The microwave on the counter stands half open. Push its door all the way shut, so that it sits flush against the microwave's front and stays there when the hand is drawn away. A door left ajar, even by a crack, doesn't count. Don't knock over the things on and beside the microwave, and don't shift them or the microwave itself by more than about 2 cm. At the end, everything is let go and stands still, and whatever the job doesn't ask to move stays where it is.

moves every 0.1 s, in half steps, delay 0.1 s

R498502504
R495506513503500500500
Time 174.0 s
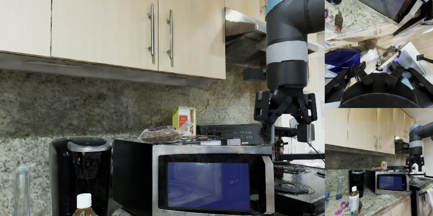C497 R563514369499600503594500534085

R490514527507500500500
R484522543513502501500
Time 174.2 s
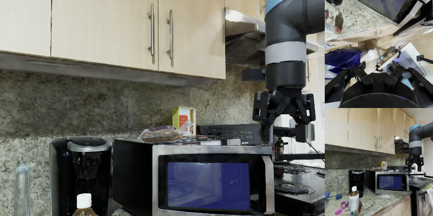C497 R562515370498600504594500534085

R478532555514502500500
R474538564517504500500
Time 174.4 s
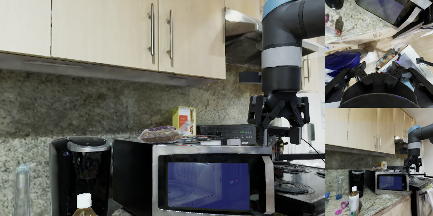C497 R561516375498600509594499534085

R472542571520504501500
R470546580524504503500
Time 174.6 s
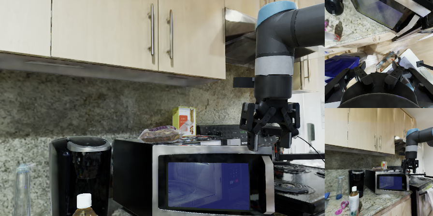C497 R558520381498599515595497532085

R470550582526504502500
R470552582528506502500
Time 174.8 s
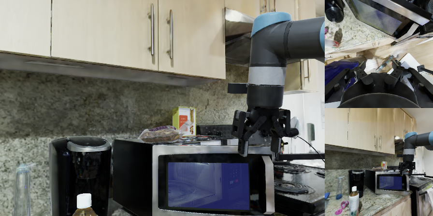C497 R555523388497597523595496531085

R472552581528508502500
R473550580530508504500
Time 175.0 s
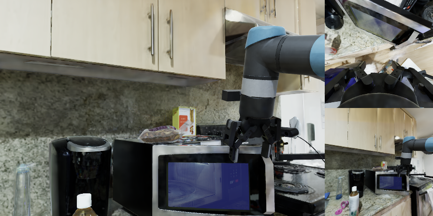C497 R553528396497595532596494528085

R477550575530508504500
R482548569532508504500
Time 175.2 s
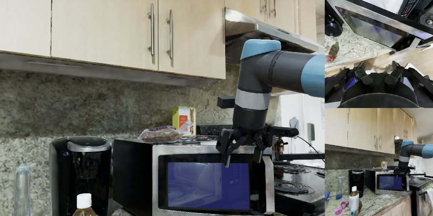C497 R550532404496591541596492525085

R487546561531510505500
R492544555532510507500
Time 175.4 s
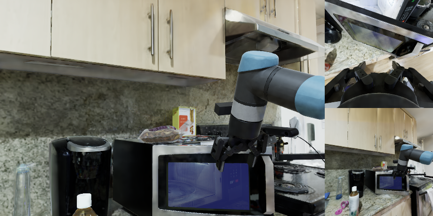C497 R548535410496586550597492522085

R498540546530512508500
R502536538529512506500
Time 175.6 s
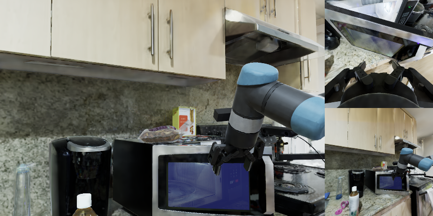C497 R548539415496581559598492517085

R506532530525512507500
R509528523525510507500
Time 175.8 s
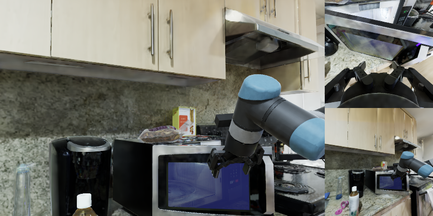C497 R548542420497573568599494512085

R513524515523510508500
R515522511522510507500
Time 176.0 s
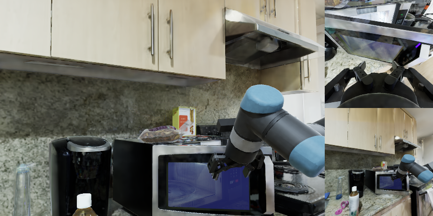C497 R549543421497569572599495509085

R516518506517510507500
R516516501513508505500
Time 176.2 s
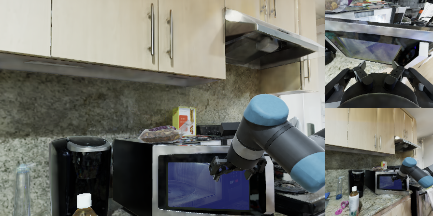C497 R550544423497564577600497506085

R513512498511506505500
R510512498508504501500
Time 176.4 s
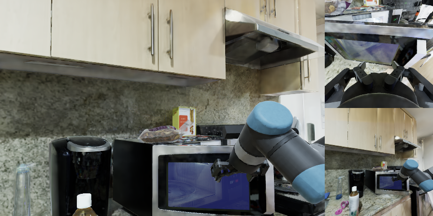C497 R551545423498560580600499503085

R506510498
R503508498
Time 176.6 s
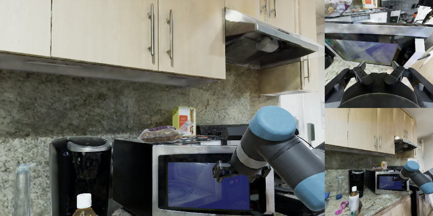C497 R552546423499558582600500502085

R502506499
R500506497
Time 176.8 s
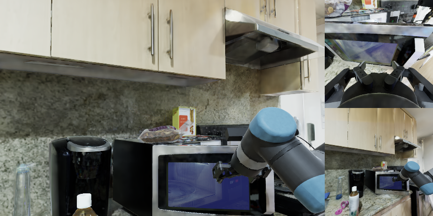C497 R552546423499557582600500502085

R502504499
R502504499
hold
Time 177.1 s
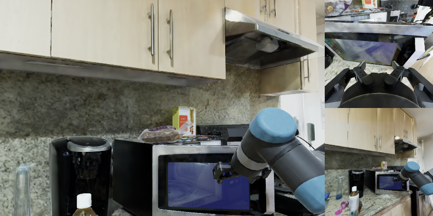C497 R552546423499558582600500502085

hold
hold
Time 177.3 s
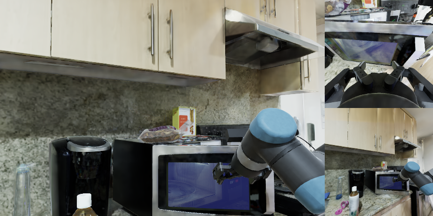C497 R552547423499558582600499502085

hold
R505500511501498502460
R508500521501494502460
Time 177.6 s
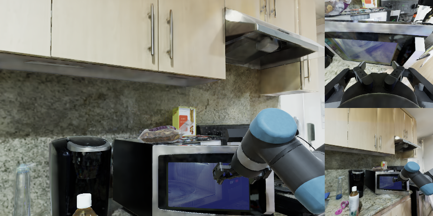C497 R553547423499558582600500502085

R512500531500492500460
R510500532500492500460
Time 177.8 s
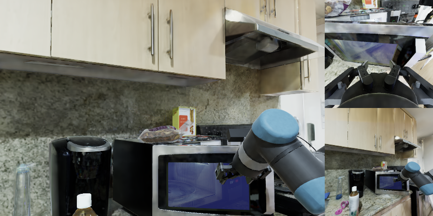C497 R553546425497557582600500504062

R511500529500494500460
R509500530500494500460
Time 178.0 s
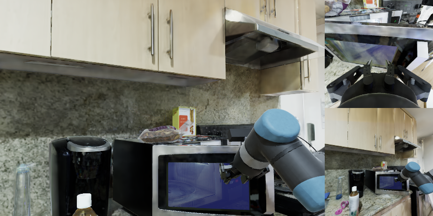C497 R554547428495557582600500506037

R507500531500494500470
R507500534500492500485
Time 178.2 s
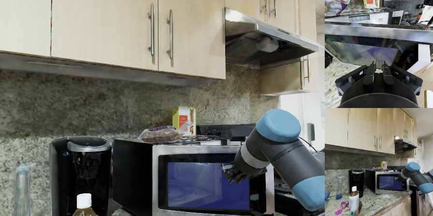C497 R555547431493558581600500509004

R506498533500492500500
R506498533500492500500
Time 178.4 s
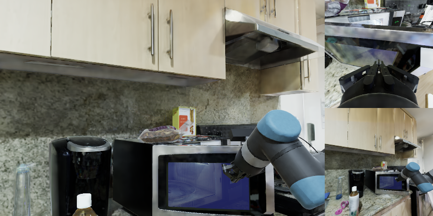C497 R556547434491558581599500511001

R504498534500494500500
R503498535501494502500
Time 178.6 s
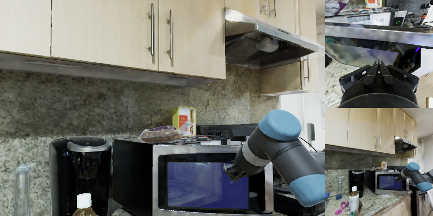C497 R556547436489558581599500513001

R501496533501494502499
R501496533501492502499
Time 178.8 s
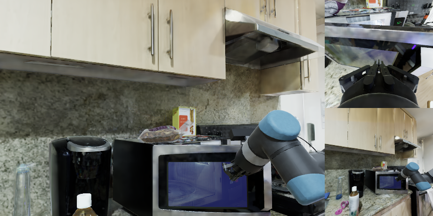C497 R556547439487558581599500515001

R500496534502492499499
R501498536502492499499
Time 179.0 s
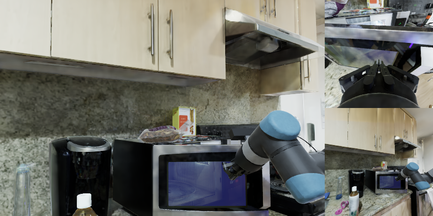C497 R557547441486558580598500517001

R500498534500494500499
R500496534500494500499
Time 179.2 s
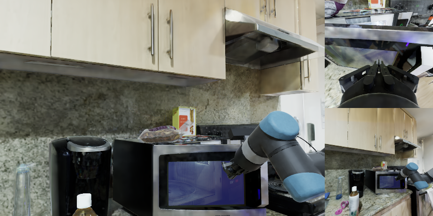C497 R557547444484558580598500520001

R497496534500494500499
R498498536500492500499
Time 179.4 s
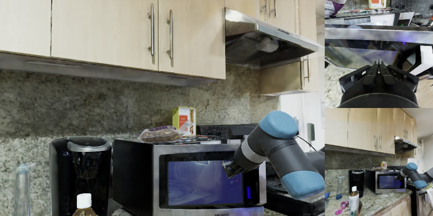C497 R556547447482558580598500522001

R499498533501494502499
R499498533501494502499
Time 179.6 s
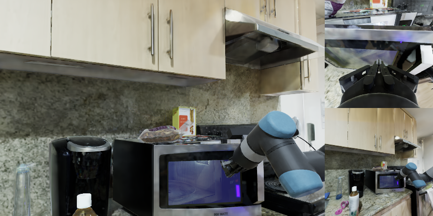C497 R556547450480558579597500524001

R497496534503494500499
R496496537500492500499
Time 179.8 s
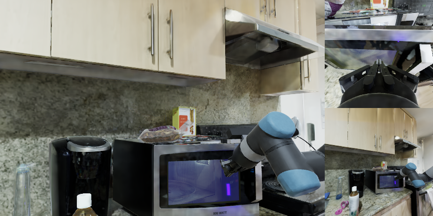C497 R556547453479558579597500526001

R497496534500492500499
R496498532500492500499
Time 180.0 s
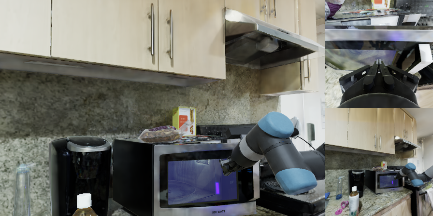C497 R556547456477558578596500528001

R494498533502492499499
R493498535502492499499
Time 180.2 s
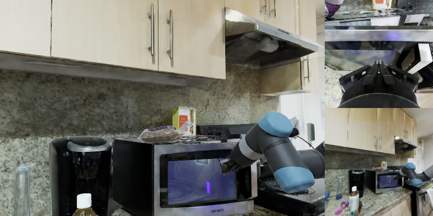C497 R555547458475558578595500531001

R494498533500494500499
R493498532500494500499
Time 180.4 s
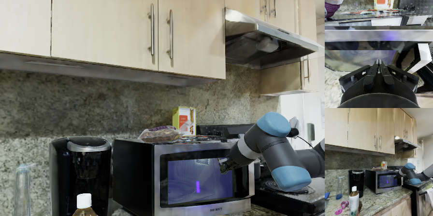C497 R554547461473558577594500533001

R491498533500494500499
R491498533500492500499
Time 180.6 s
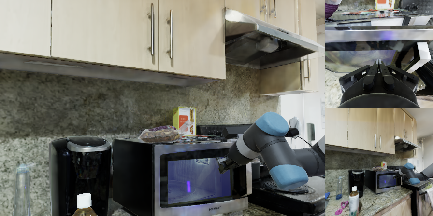C497 R554547464472558577594500535001

R493500532500494500499
R497500520
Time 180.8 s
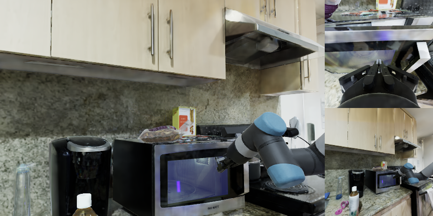C497 R553547467470558576593500537001

R495500518500496500499
R494498519
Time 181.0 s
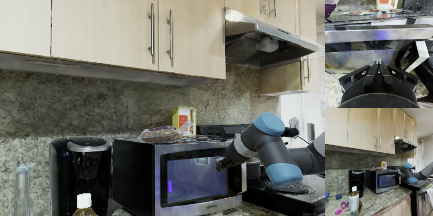C497 R552547468469558576593500538001

R493498525500494500499
R493498522
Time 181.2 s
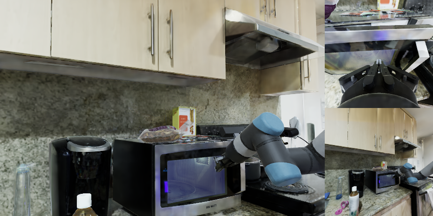C497 R552547470468558575592500539001

R494500519500496500499
R494500516500496500499
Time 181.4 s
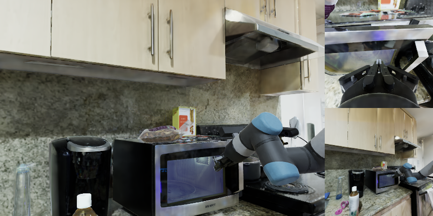C497 R551547472467558575591500541001

R495500513
R495498513
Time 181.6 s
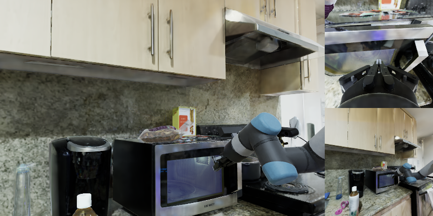C497 R551547473466558574591500542001

R495500513500498500499
R496500512
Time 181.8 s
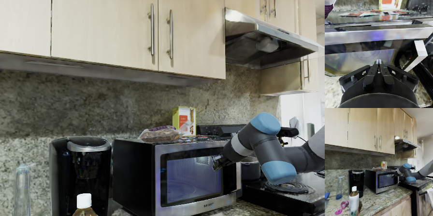C497 R550547474466558574591500542001

R495500511
R499498508
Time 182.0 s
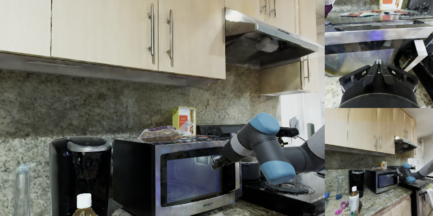C497 R550547475465558574590500543001

R499500508500498500499
R497500507
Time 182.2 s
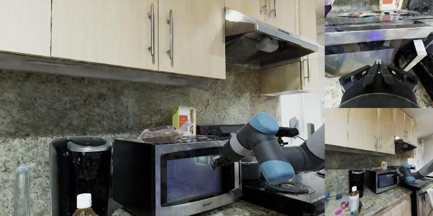C497 R550547475465558574590500543001

R496498508
R496498508500498500499
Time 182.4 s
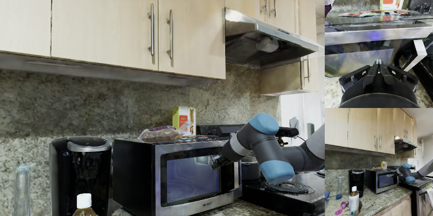C497 R550547476464558573590500544001

R497498507
R497498507
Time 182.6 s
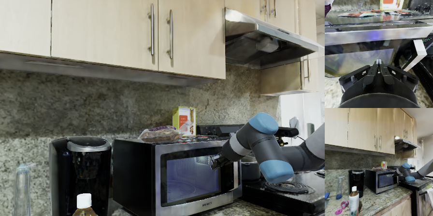C497 R549547476464558573590500544001

R497498507
R496498508
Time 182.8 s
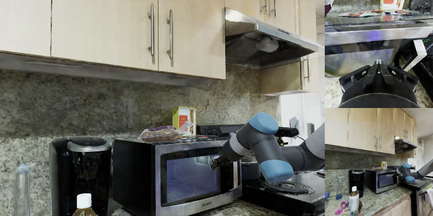C497 R549547476464558573590500544001

R497498507
R497498507
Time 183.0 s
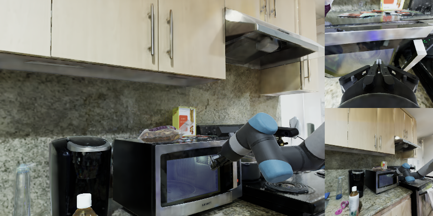C497 R549547477464558573590500545001

R497498507
R496498508
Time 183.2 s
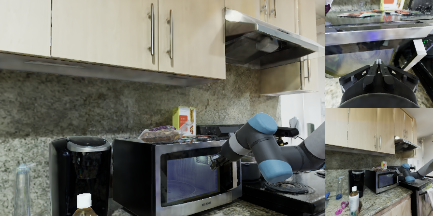C497 R549547477464558573590500545001

R496498508
R496498508
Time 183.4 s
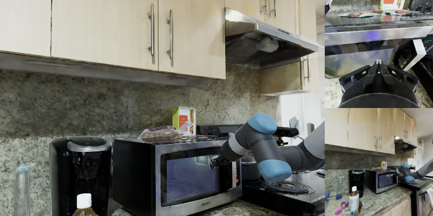C497 R549547478464558573590500545001

R497500507
R498500504
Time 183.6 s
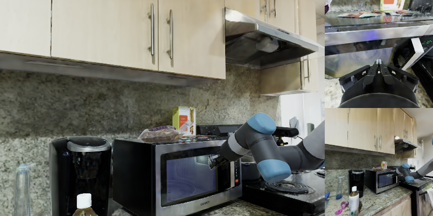C497 R548547478464558573590500544001

hold
hold
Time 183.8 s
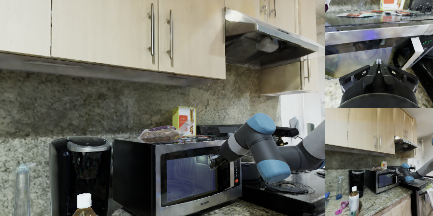C497 R548547478464558573590500544001

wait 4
R505488494500500500540
R511476485500500500540
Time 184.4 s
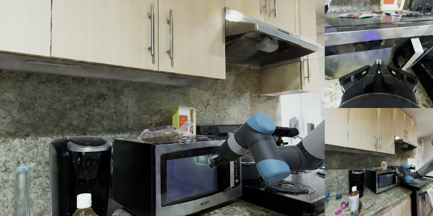C497 R548546478464558573590500544001

R524452468501500502540
R533434457501500502540
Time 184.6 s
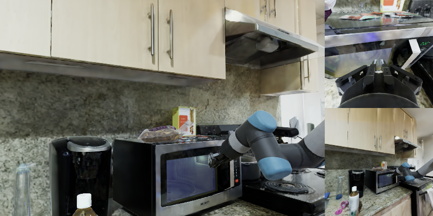C497 R549544477464558573590500544020

R540422450500500500540
R539420448500500500540
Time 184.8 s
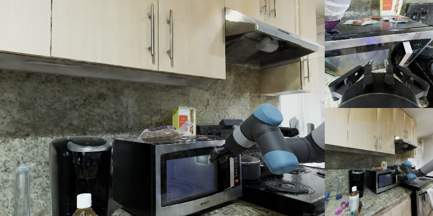C497 R552538473463558573590500545044

R532438458500500500535
R524454468502500499523
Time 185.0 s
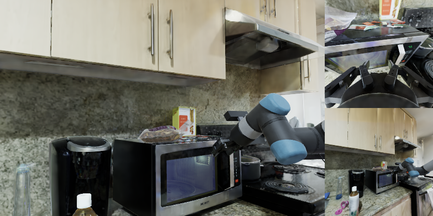C497 R556530467463558573590501545074

R514478485502500499511
R507490493
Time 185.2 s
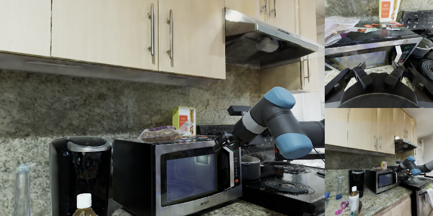C497 R557528466464558573589500545085

R504498499
hold
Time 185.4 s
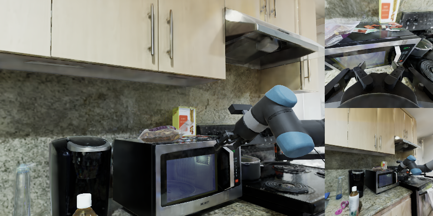C497 R557527466464557573589500545085

hold
hold
